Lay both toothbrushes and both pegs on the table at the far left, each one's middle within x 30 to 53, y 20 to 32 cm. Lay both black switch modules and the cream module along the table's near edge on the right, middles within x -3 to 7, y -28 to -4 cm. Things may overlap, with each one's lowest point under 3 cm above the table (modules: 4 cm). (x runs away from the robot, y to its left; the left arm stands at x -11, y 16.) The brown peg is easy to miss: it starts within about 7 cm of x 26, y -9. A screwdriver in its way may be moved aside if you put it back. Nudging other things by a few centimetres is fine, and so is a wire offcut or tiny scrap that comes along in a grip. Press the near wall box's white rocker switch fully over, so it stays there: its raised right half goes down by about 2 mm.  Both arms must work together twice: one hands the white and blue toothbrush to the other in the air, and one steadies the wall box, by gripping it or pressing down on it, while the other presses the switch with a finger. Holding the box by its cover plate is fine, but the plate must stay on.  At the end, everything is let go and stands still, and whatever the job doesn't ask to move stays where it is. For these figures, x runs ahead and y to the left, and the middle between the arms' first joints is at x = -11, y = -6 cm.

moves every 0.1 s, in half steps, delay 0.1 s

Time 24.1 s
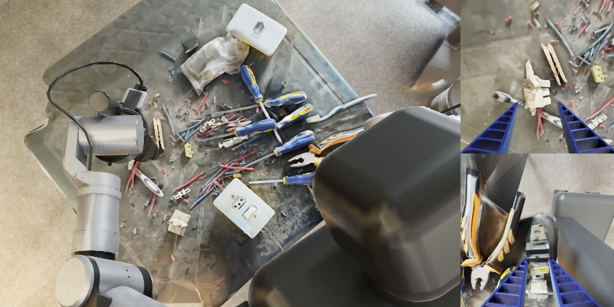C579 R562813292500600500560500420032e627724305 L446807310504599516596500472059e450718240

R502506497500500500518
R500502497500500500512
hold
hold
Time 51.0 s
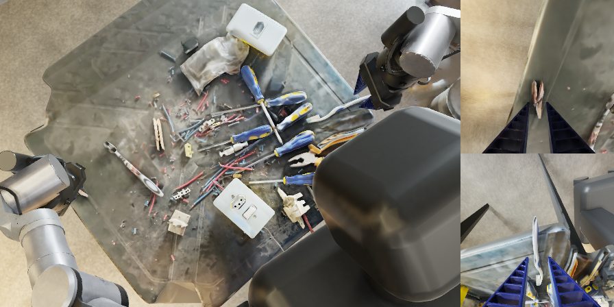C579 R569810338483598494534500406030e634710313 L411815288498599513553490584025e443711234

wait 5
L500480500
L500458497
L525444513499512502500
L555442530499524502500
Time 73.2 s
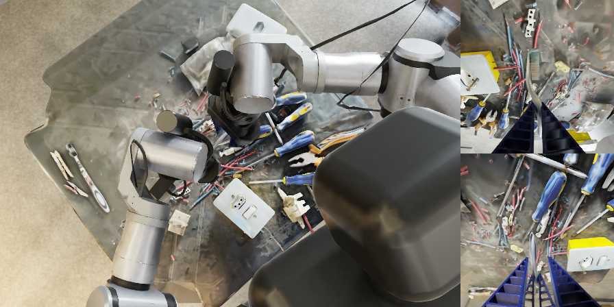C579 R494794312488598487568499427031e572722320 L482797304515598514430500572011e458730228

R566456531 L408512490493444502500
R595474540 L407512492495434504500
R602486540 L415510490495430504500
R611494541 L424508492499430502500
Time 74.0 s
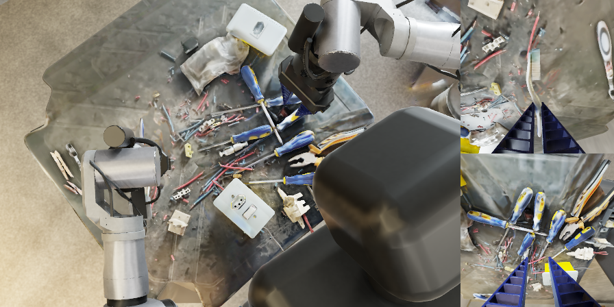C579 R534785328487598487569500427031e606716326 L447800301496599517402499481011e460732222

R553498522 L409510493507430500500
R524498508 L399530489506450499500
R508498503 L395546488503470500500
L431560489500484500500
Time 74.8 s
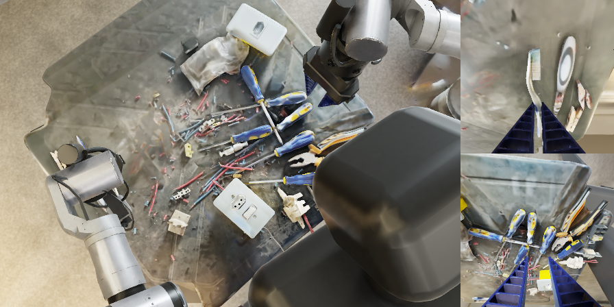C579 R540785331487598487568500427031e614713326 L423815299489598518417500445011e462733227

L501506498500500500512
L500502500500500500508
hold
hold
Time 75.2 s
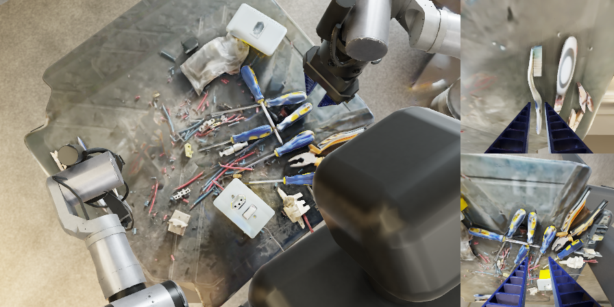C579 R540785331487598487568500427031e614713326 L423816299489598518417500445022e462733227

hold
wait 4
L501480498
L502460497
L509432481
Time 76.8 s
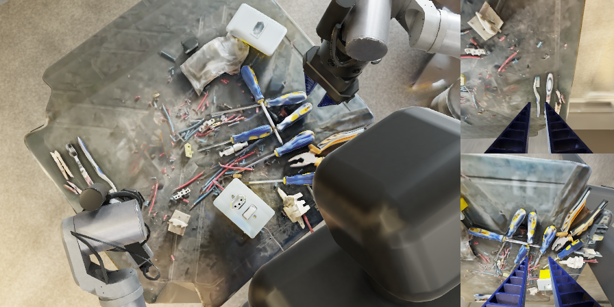C579 R540785331487598487568500427031e614713326 L439790275489598518416500445022e467735201

L504496491
hold
hold
hold
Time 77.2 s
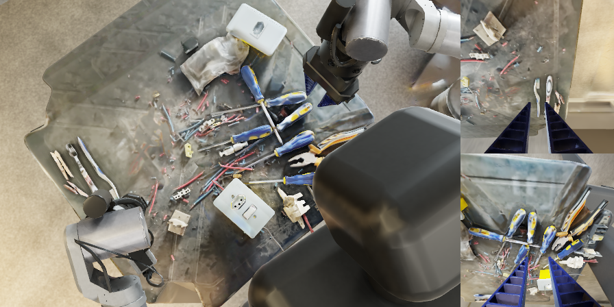C579 R540785331487598487568500427031e614713326 L440790274489598518416500445022e468735198

hold
hold
hold
hold
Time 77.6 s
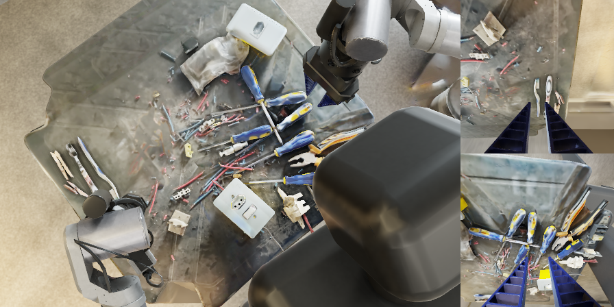C579 R540785331487598487568500427031e614713326 L439790274489598518416500445022e468735198

hold
hold
hold
hold
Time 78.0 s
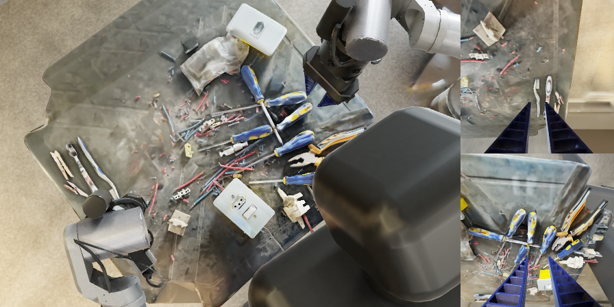C579 R540785331487598487568500427031e614713326 L439790274489598518416500445022e468735198

hold
hold
hold
hold
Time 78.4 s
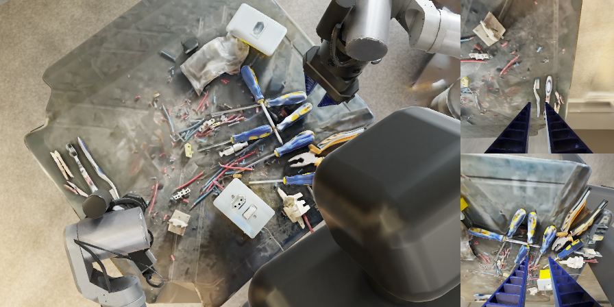C579 R540785331487598487568500427031e614713326 L439790274489598518416500445022e468735198

done
